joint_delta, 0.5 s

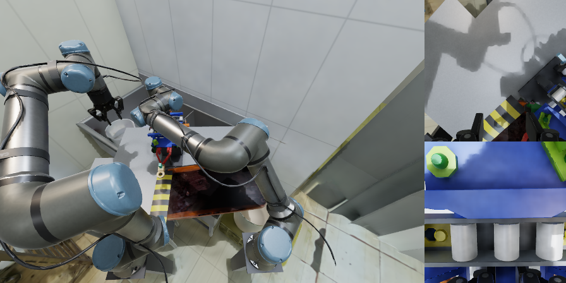R joints -41 -130 -53 -88 89 228, 605 177 220, -1 -1 -100, -1 100 -1, 22. L joints -67 -89 -79 -103 90 -23, 489 367 409, 0 0 -100, 72 -69 0, 48. Camera -92 -51 951, 63 -4 -77, -4 -100 2

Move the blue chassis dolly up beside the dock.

R500505508494501499478 L500500500500500500501
